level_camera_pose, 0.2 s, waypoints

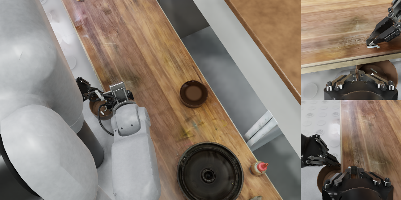R -126 982 429, -25 75 61, 92 -1 39, 15. L -183 1042 449, 61 77 20, 30 1 -95, 5. Camera 995, 0 93 38, 100 0 0
R469746357475575561592499539015 L454760362561577520530501405005

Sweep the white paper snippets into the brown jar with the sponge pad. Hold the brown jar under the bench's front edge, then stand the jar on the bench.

R464746355475575561592499539009 L454760362561577520530501405000
